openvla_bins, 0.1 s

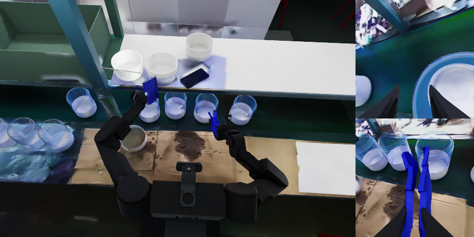R 219 48 1117, -36 -34 87, 93 -12 34, 15. L -257 -152 1330, -27 -21 94, 89 32 32, 42. Camera 1254, 2 -53 -85

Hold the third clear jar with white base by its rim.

128 128 128 128 128 128 0 126 130 132 127 127 128 110
